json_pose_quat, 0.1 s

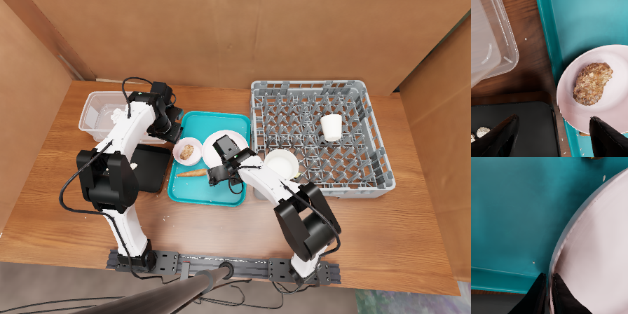R 326 -16 66, 27 10 -96, 87 39 29, 4. L 424 227 117, 9 2 -100, -26 -97 -4, 58. Camera 35 -36 872, 40 2 -92, 6 -100 1
{"right": {"position": [0.326, -0.016, 0.066], "rotation": [0.089, 0.539, 0.830, 0.115], "gripper": 0.004}, "left": {"position": [0.424, 0.227, 0.117], "rotation": [0.014, -0.991, 0.129, -0.043], "gripper": 0.058}}

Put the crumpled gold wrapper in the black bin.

{"right": {"position": [0.334, -0.016, 0.118], "rotation": [0.095, 0.538, 0.825, 0.143], "gripper": 0.000}, "left": {"position": [0.414, 0.206, 0.129], "rotation": [0.008, -0.990, 0.129, -0.055], "gripper": 0.057}}
